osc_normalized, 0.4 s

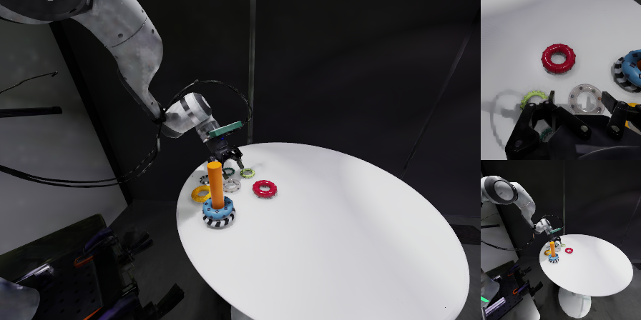R 629 9 56, 9 -64 -76, -99 -10 -4, 88. Camera 255 -416 428, 60 64 -48, 72 -69 -2

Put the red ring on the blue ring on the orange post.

[0.185, -0.171, -0.086, 0.148, 0.017, -0.101, -1.00]
